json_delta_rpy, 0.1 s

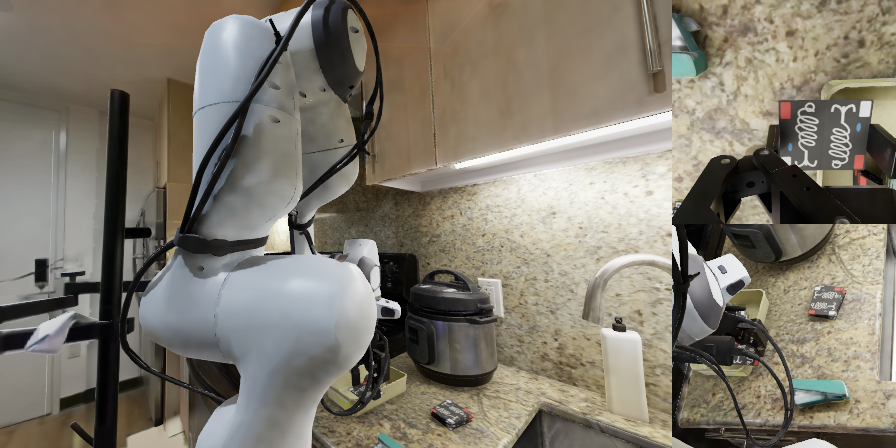R 327 201 58, -1 -1 -100, 3 100 -1, 64. Camera -100 -287 404, 59 80 6, 81 -59 -4

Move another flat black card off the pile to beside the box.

{"arm": {"position": {"x": -0.3, "y": -0.2, "z": 0.0}, "grip": 0.69}}
